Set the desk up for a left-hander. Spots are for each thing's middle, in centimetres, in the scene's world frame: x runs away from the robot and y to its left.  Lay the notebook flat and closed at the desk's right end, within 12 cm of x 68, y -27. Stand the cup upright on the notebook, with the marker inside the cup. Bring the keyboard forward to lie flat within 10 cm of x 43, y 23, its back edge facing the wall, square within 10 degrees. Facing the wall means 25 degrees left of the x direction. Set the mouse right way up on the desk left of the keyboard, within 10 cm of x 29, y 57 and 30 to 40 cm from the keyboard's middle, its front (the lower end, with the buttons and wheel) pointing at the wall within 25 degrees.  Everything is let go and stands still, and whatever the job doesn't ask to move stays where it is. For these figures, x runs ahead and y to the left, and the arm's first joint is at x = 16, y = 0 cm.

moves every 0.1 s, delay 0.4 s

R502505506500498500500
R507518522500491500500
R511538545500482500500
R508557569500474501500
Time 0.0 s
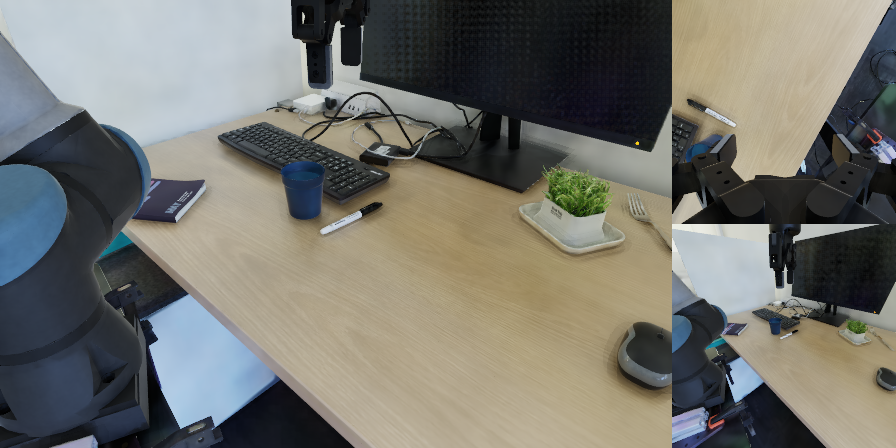C532 R499526365501600500466500406085

R496571585500470502500
R479579594499467502500
R462581592499467501500
R451575580499469501500
R451561560500475501500
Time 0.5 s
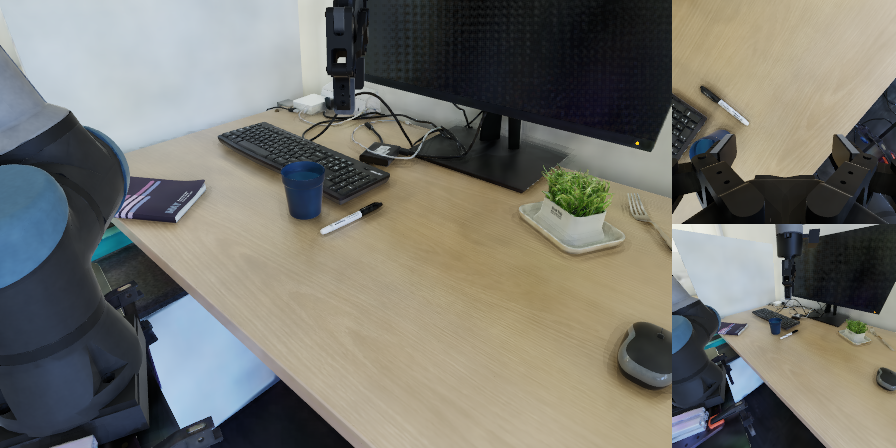C532 R503540382502600500489501401085

R464540536500484501500
R481519515500493501500
R493507502
R497503498
R497503499
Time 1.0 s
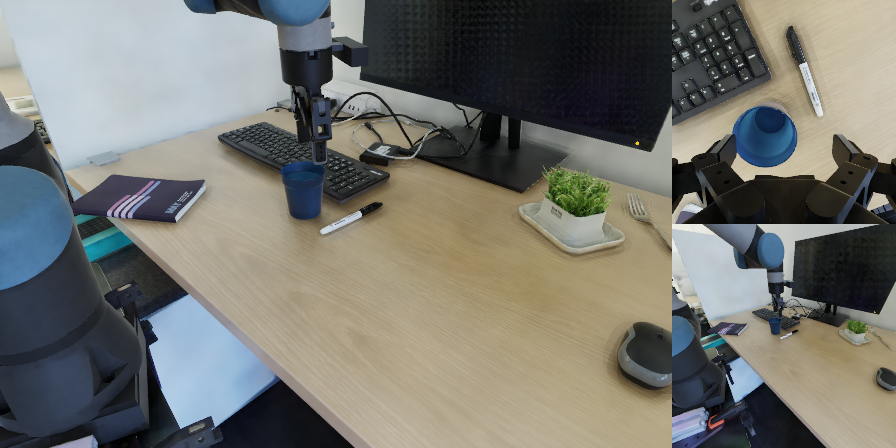C532 R487571418501600500533500406085

R497502499
R497502499
R498502499
hold
hold
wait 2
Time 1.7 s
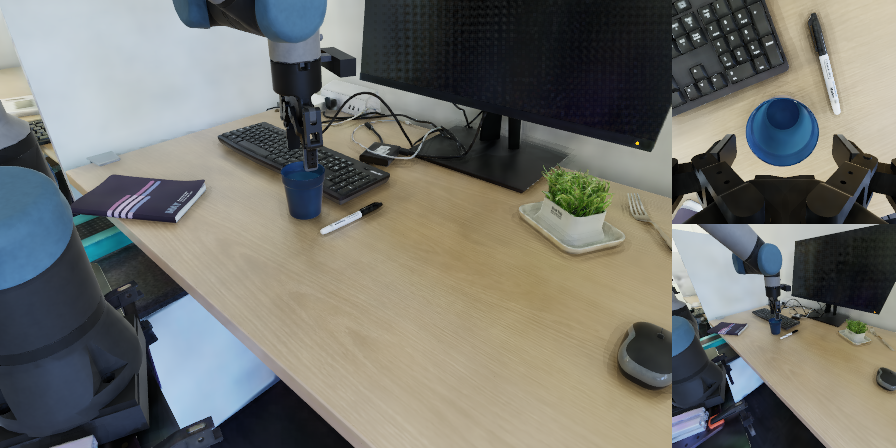C532 R484574420500600500537500407085

R500506501
R501512502
R501512503
R500512502
R499513501
R499517500
R500517500
R500513500
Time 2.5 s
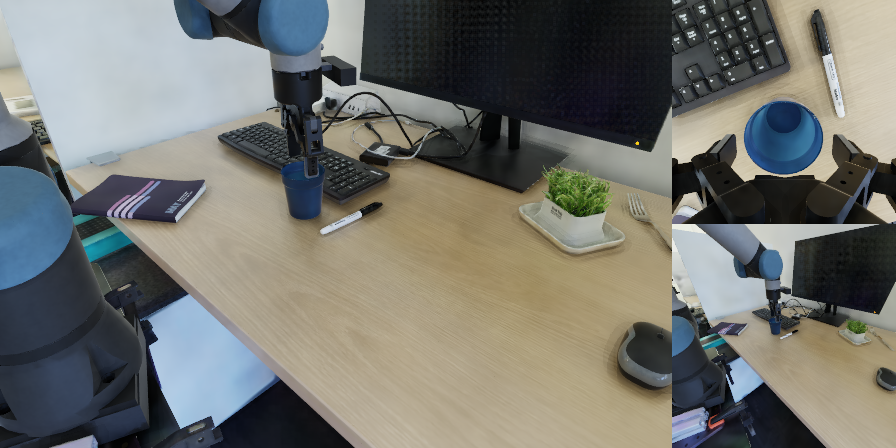C532 R484578421500600500537500407085

R500506500
hold
hold
R500499500
R500499500500500500460
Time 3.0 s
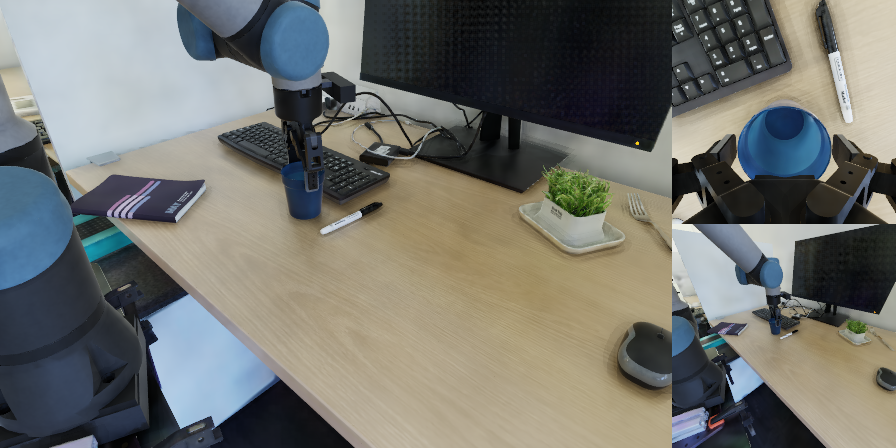C532 R484583421500600500537500407085

R500499500500500500460
R501499500500500500460
R501499501500500500460
R501499501500500500460
R501499501500500500460
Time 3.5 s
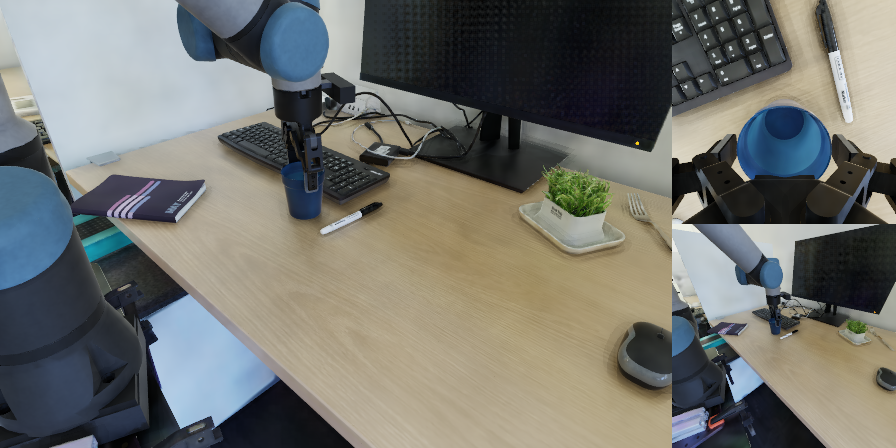C532 R484584421500600500537500407078

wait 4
R500492500
R500484500
R486474507
R472469514
R475478512
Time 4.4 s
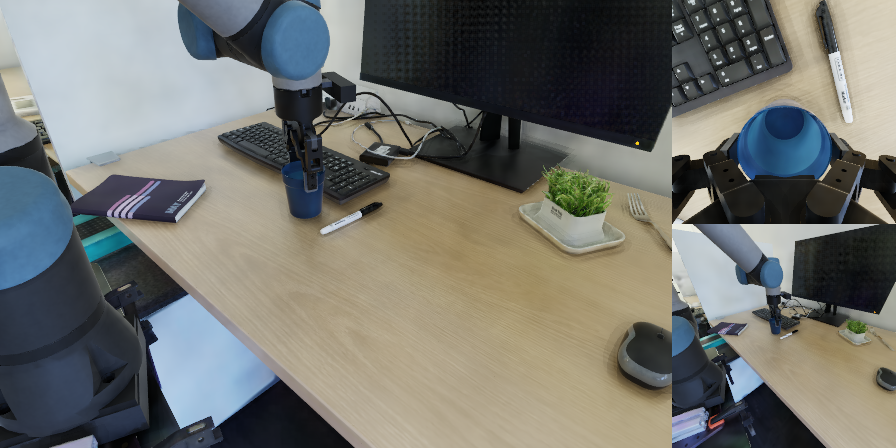C532 R484583421500600500537500407072

R490490505
R500500500500500499460
R500500500500500500460
R500500500500500500460
hold
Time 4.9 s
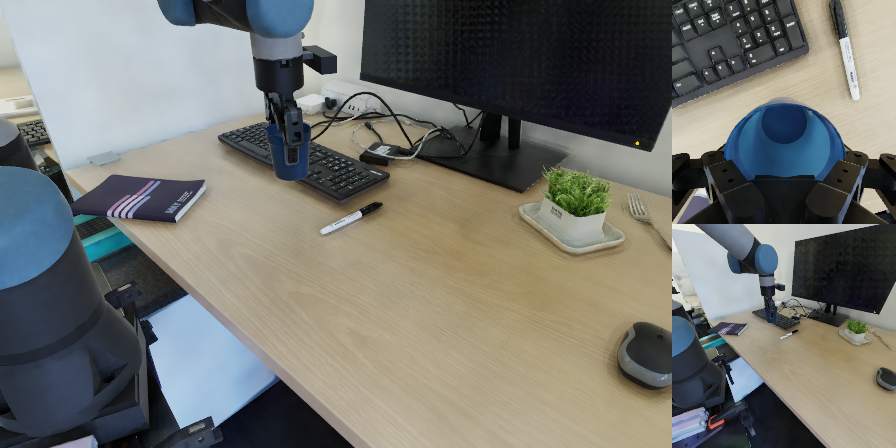C532 R477573424500600500537500407065

hold
hold
R492500503
R473500511
R446500520
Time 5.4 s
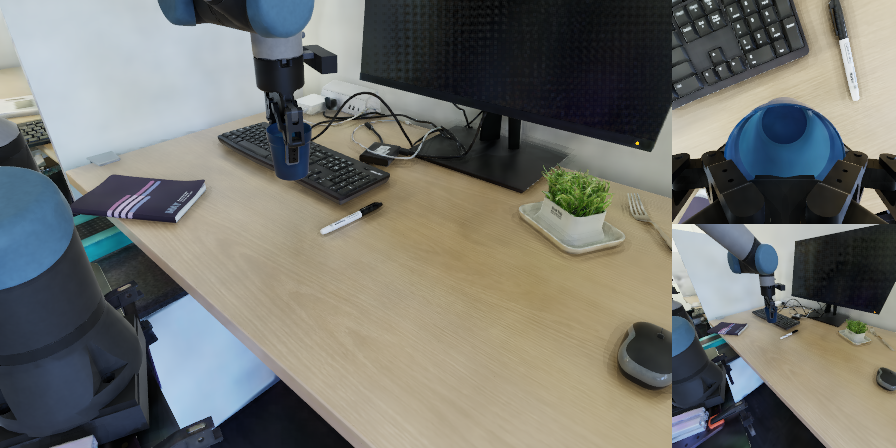C532 R477573424500600500537500407065

R420501525
R402501523
R393501515
R394500505
R404500496
R424500491
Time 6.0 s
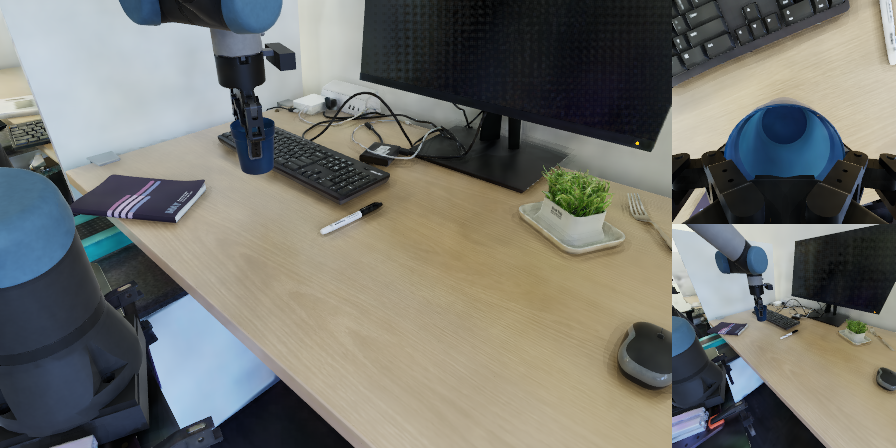C532 R452573433500600500537500407065

R451501491
R479501495
R495501498
hold
hold
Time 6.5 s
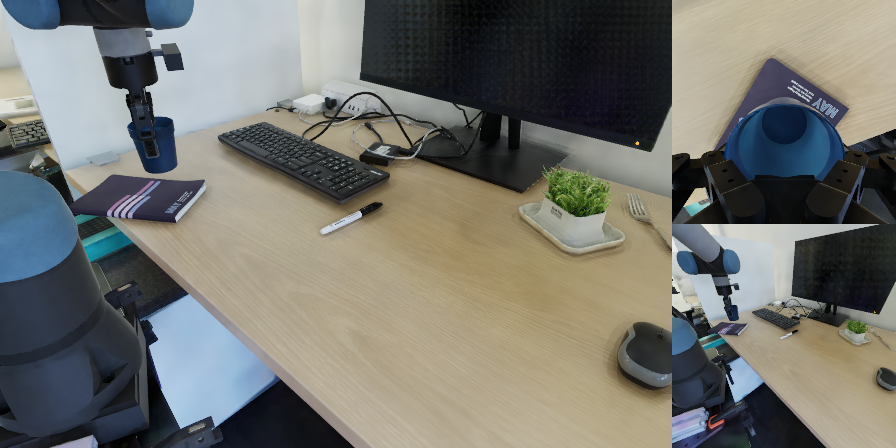C532 R415573433500600500537500407065

hold
R500506499
R500512500
R500517500
R500517500
R500517499
R500517499
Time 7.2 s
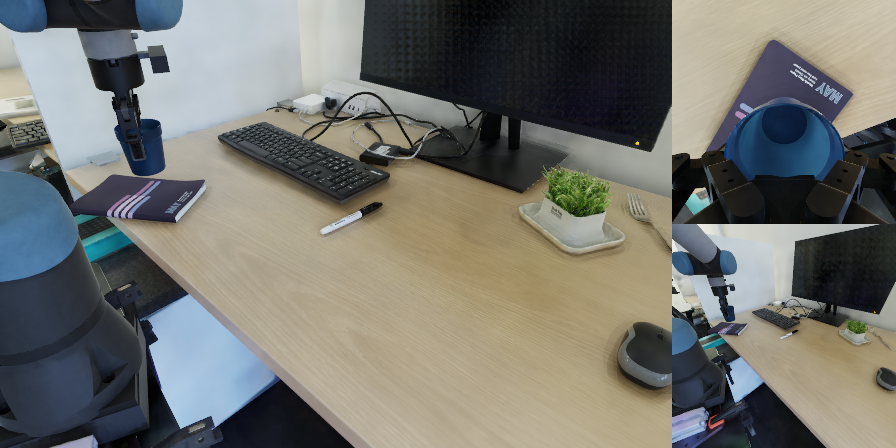C532 R411575432500600500537500407065

R500518500
R500514500
R500510500
R500506499
R500504499499500500520
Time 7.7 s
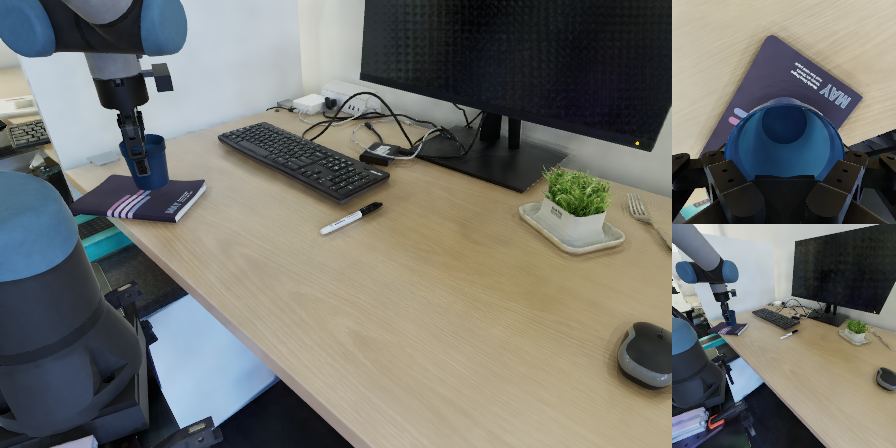C532 R411583432500600500537500407065

R500503499499500500520
R500501500500500500520
R500501501500500500514
R500476500
R500453500
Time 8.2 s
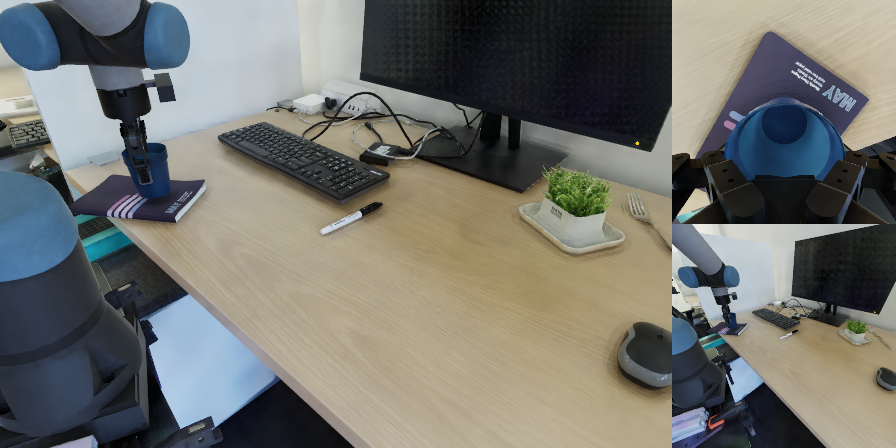C532 R411585432500600500537500407068

R490441506501505500500
R479449511501510500500
R471454514501513500500
R471454514500513500500
R482470509500508500500
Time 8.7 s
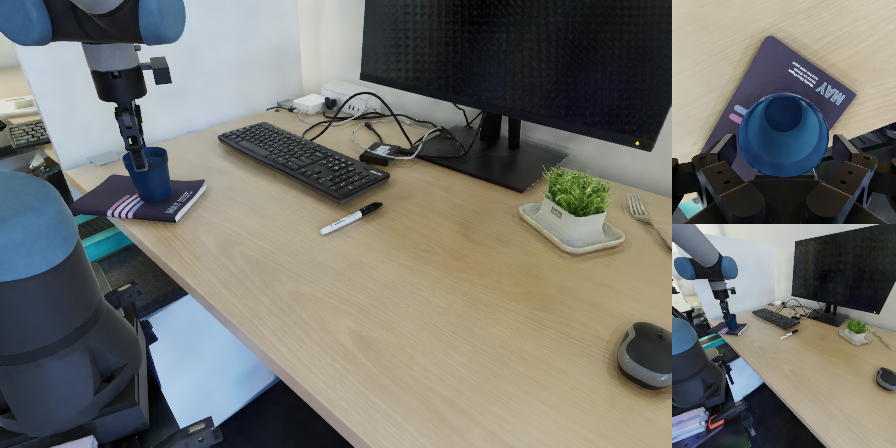C532 R411576432500600499537499407085

R492486505501504500500
hold
hold
hold
hold
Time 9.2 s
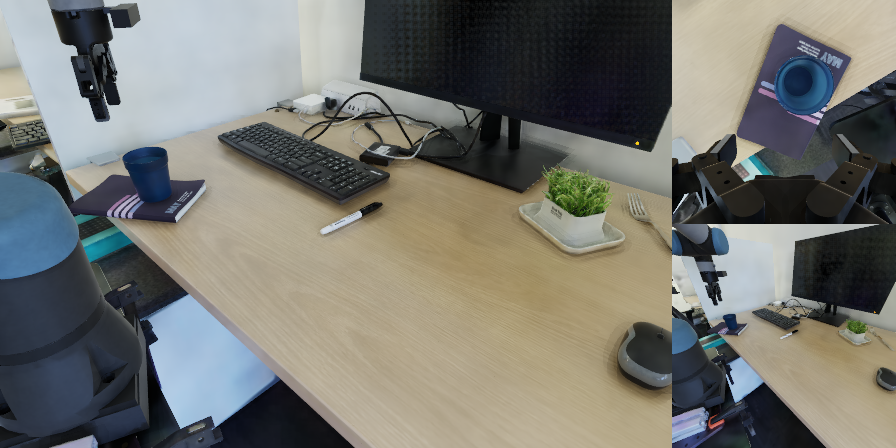C532 R401558436500600499522499402085

R497503501500501500500
R490513505500505500500
R479527509500509500500
R469541511500514500500
R461550509500516500500
R458555505499518500500
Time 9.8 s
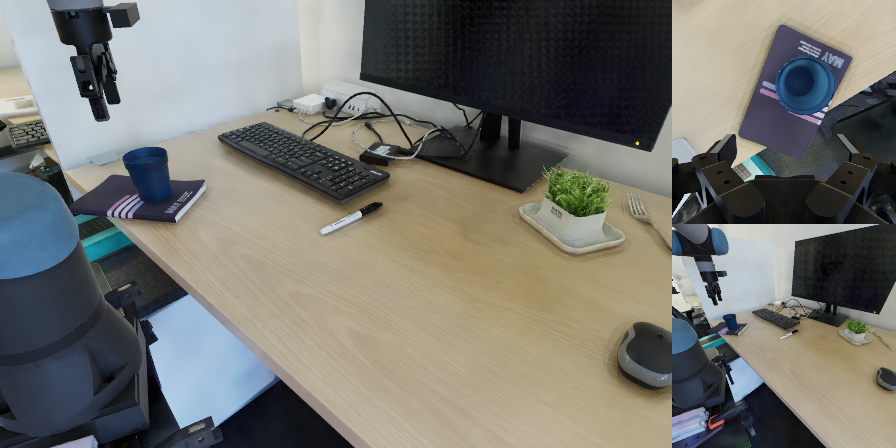C532 R400558437500600500520500402085

R457555501499518500500
R461550497499516500500
R468541494500513500500
R479528494500508500500
R491514496500504500500
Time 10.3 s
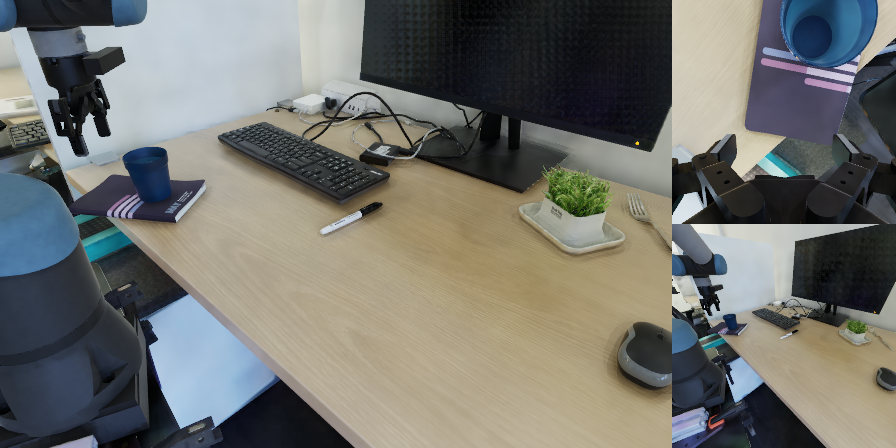C532 R385577441500600500498500400085

R498505498
hold
hold
hold
hold
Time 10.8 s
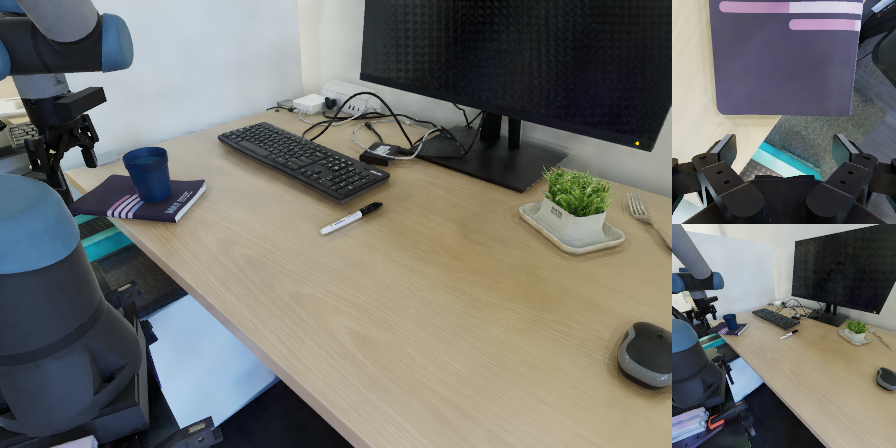C532 R375590439500600501483501402085

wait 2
R500506501
R500512501499501500500
R500517501
R500517500500502500500
R500516501
R500511501
R500506501
R502502499
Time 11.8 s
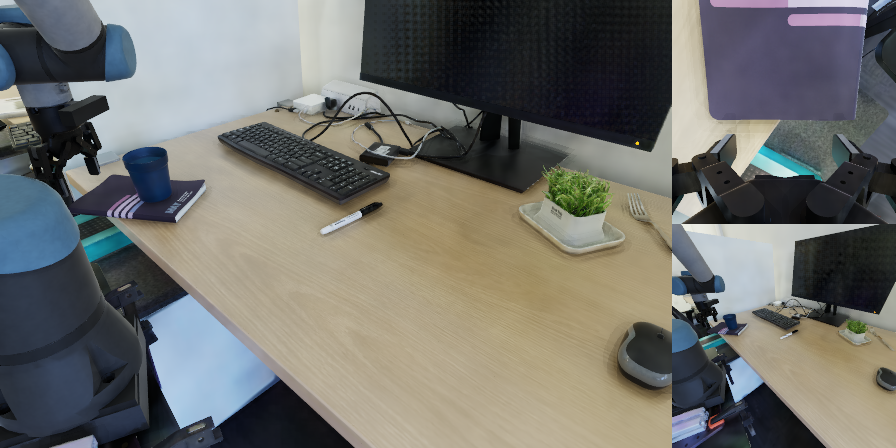C532 R375595439500600500482500402085

R505501499
R507500498
R506499499
R506499500
R506499501500501500500
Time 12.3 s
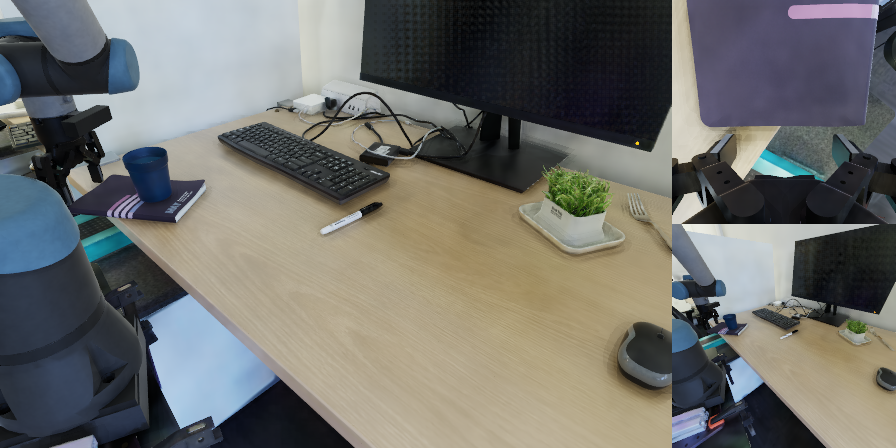C532 R375599439500600500480500402085

R508498501
R509498501500502500500
R513498500500503500500
R515499500500504500500
R517499500501504500500
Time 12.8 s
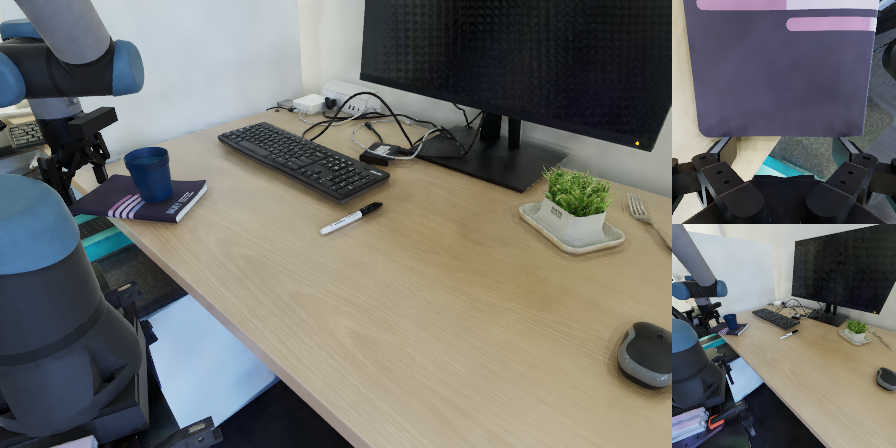C532 R378599439500600500480500402085

R517499500501504500500
R518498500500504500500
R518498500500504500500
R517498500500504500500
R517499499501504500500
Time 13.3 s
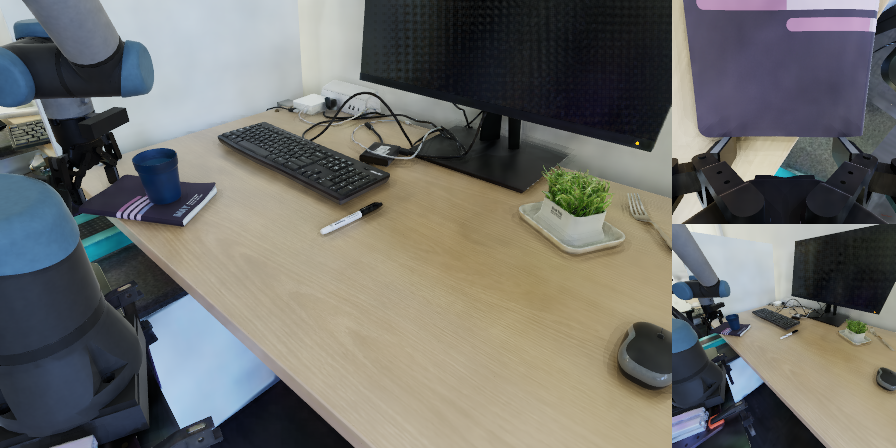C532 R383599439500600500475500403085

R517498499500504500500
R517498498500504500500
R517498499500504500500
R517499498501504500500
R517499498501504500500
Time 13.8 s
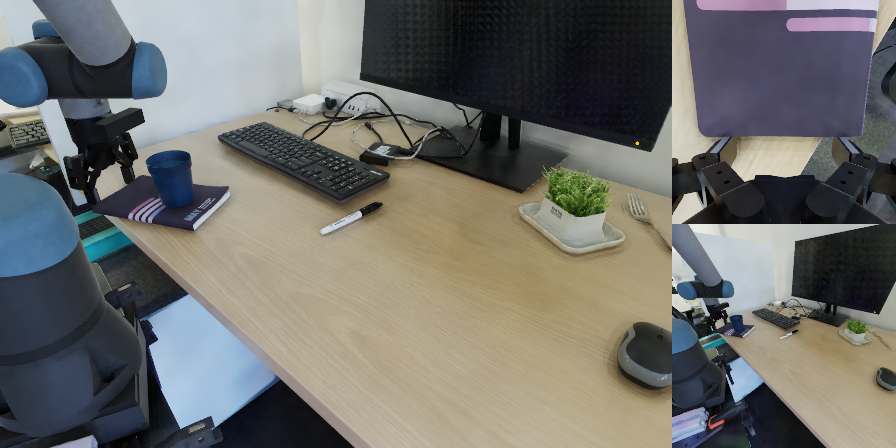C532 R391599438500600500468500405085

R517498498500504499500
R517498498500504499500
R517499498500504500500
R517499498501504500500
R517498498500504500500
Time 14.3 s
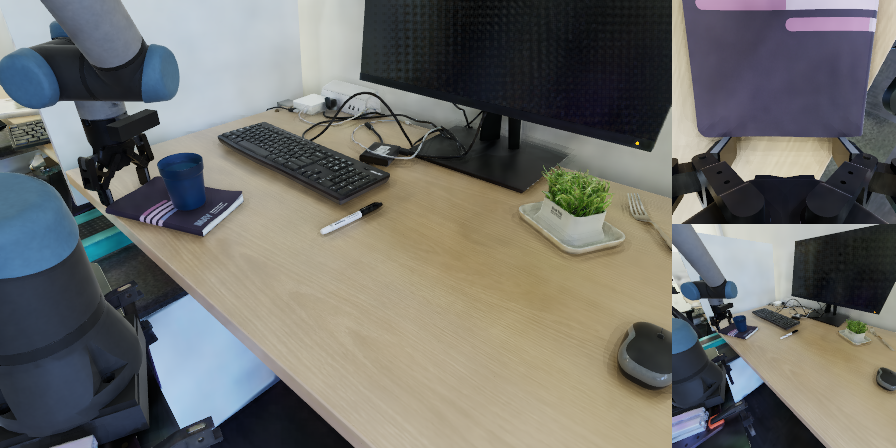C532 R398599437500600500461500408085

R517498497500505500500
R517498497500505500500
R517499496501505500500
R517498496501504500500
R517499496500504500500
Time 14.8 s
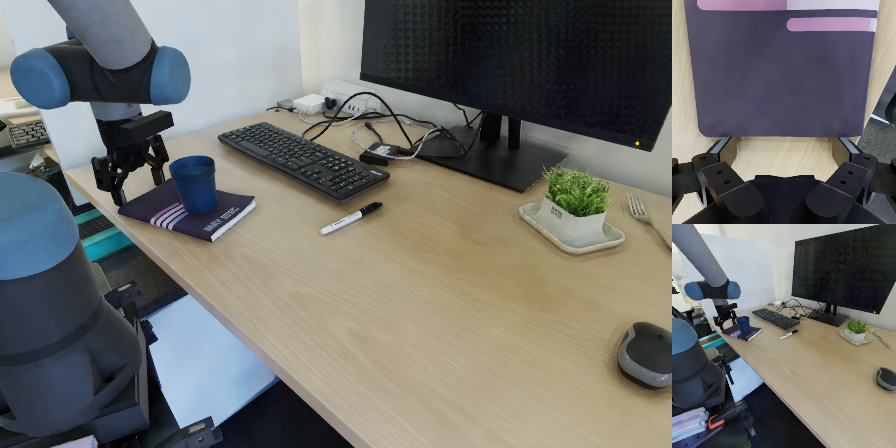C532 R405599436500600500455500411085

R516498497500504500500
R516499496500505500500
R517499495500505500500
R517499495500505500500
R516499495500505500500
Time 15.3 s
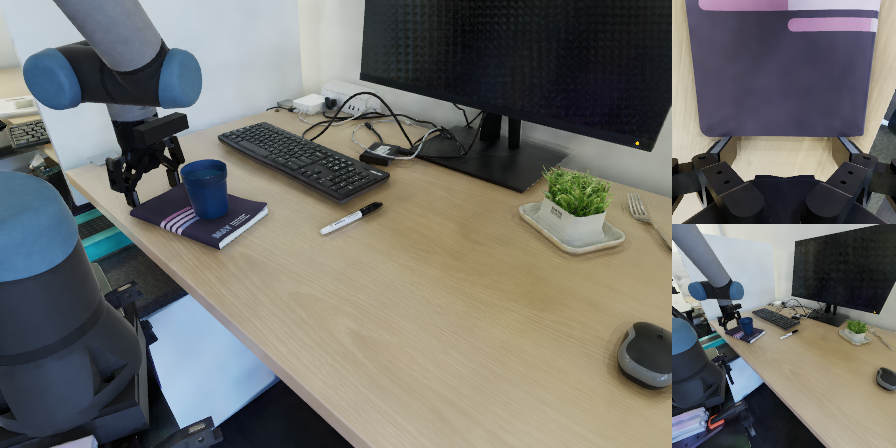C532 R413599434500600500449500414085

R516499494500505500500
R516499494500505500500
R517498495501505499500
R516498495501505499500
R516499494501504500500
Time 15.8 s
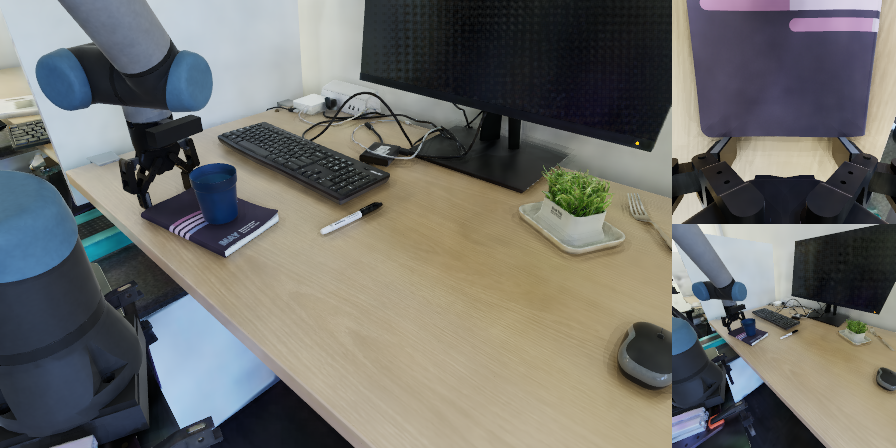C532 R420599432499600499442499419085

R515499493500504500500
R515499492500504500500
R515498492500504500500
R516499491500504500500
R515499492500504500500
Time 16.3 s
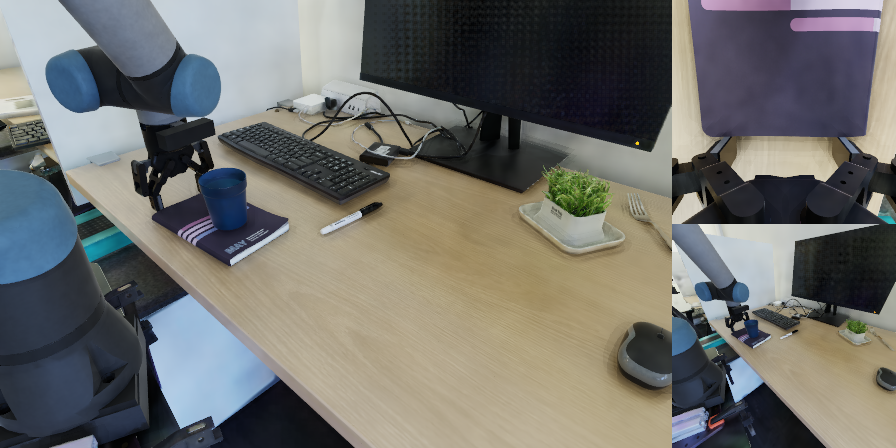C532 R427599429500600500436500423085

R515499492500504500500
R515499492500504500500
R514499491
R513499490500502499500
R513498490500502499500
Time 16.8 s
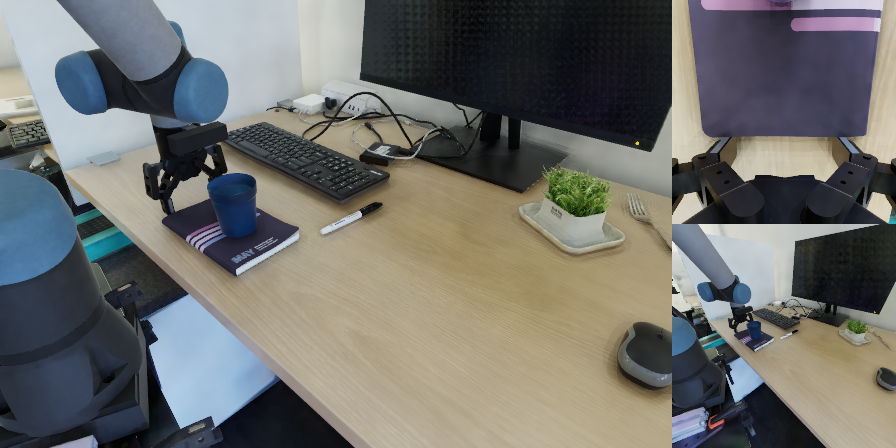C532 R433599426500600500431499428085

R514499489
R514499489501502500500
R514499489
R514499490500502500500
R513499490
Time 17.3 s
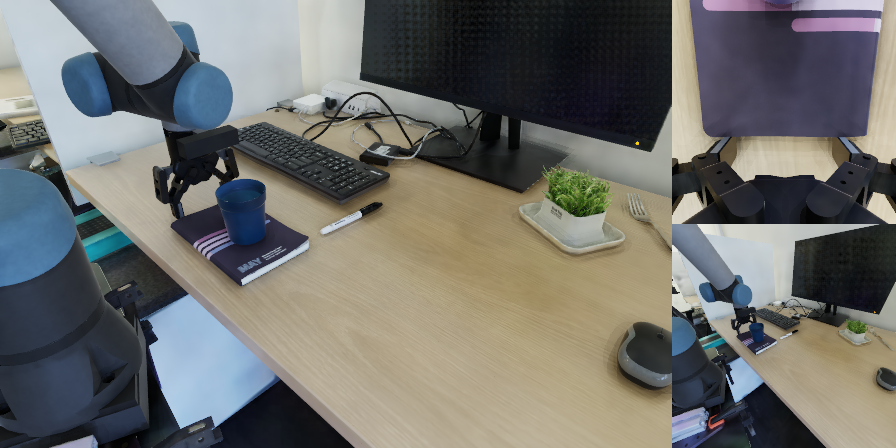C532 R439599421500600499427500431085

R512499489
R512499488500500500500
R512499488
R512499487
R512499487
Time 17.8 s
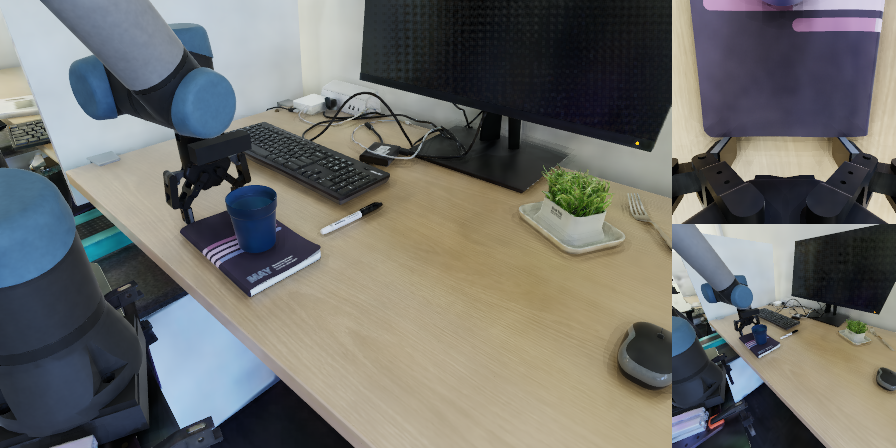C532 R445599417500600500425500434085

R512499487500500500500
R512499487
R511499488
R511499487
R510500487
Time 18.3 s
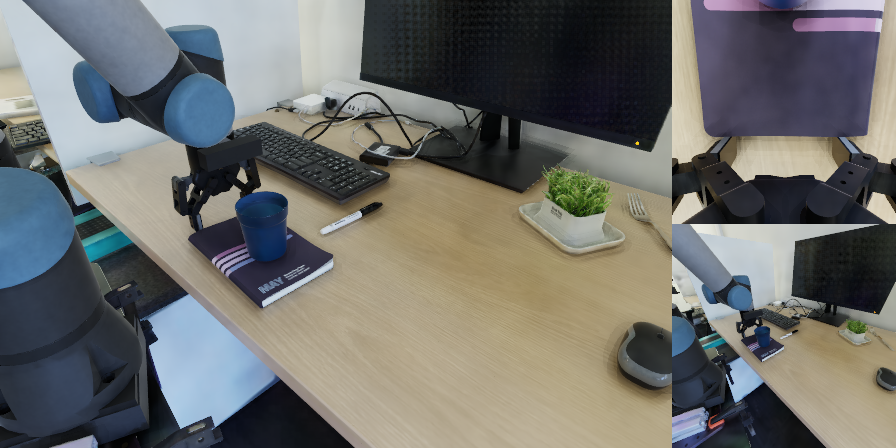C532 R450599411500600500425499434085

R511499486500498499500
R511499487
R511499487500497500500
R511500487
R510500486500498500500
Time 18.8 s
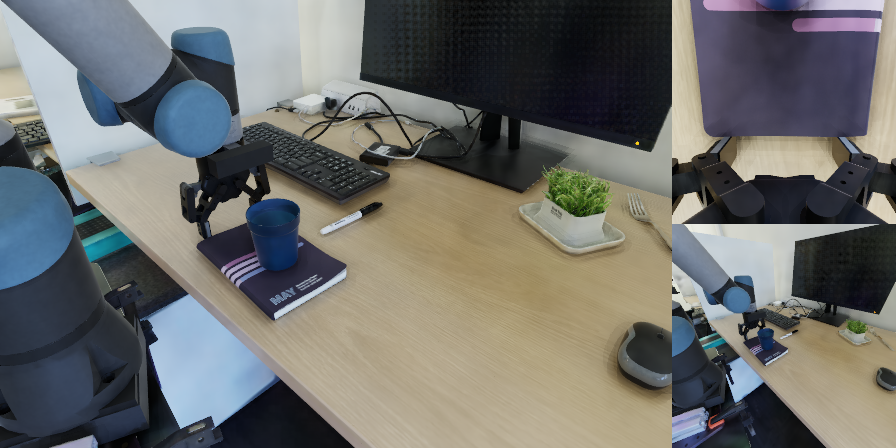C532 R455599406499600500425499434085

R510499486500498499500
R510499487
R511499487500497500500
R511499487
R512499486500497500500
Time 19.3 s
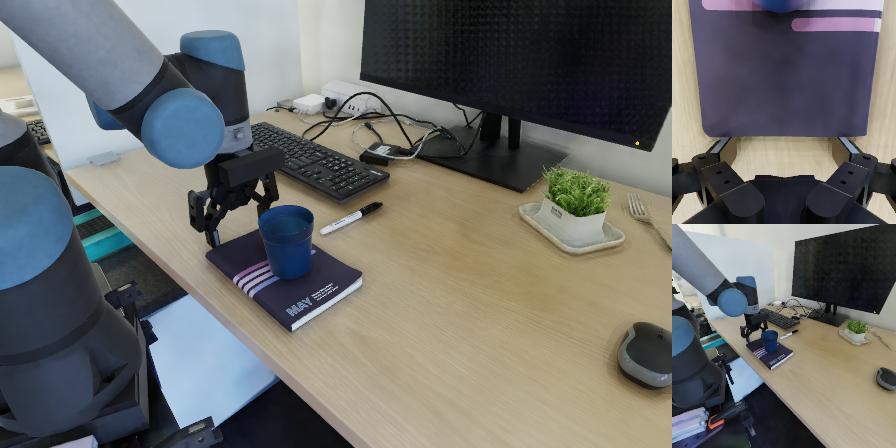C532 R459599400500600500426499432085

R511499487501497500500
R511499487501497500500
R511499487500497500500
R511500487
R511500487500497500500
